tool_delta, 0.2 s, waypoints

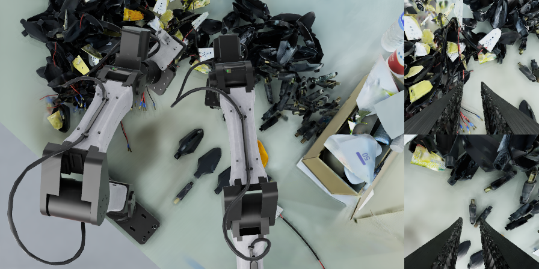R 60 991 328, 1 99 14, 100 1 -9, 33. L -85 960 401, 37 81 44, 76 1 -65, 33. Camera 1052, 0 97 24, 100 0 0

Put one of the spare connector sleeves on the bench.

R501500509500500500499 L500500500500500500499
